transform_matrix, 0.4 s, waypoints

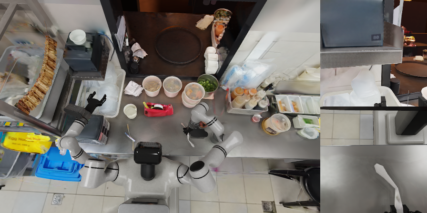R 272 -242 49, -13 4 -99, -2 100 4, 14. L 429 323 264, 94 -26 -23, -26 -97 2, 62. Camera -35 -42 1185, 40 0 -92, 3 -100 2
right matrix: -0.991 -0.016 -0.135 0.272 -0.021 0.999 0.037 -0.242 0.134 0.039 -0.990 0.049; gripper: 0.014
left matrix: 0.227 -0.261 0.938 0.429 -0.041 -0.965 -0.258 0.323 0.973 0.020 -0.230 0.264; gripper: 0.062

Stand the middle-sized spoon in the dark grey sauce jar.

right matrix: -0.968 0.023 0.252 0.295 0.082 0.970 0.227 -0.344 -0.239 0.240 -0.941 0.146; gripper: 0.000
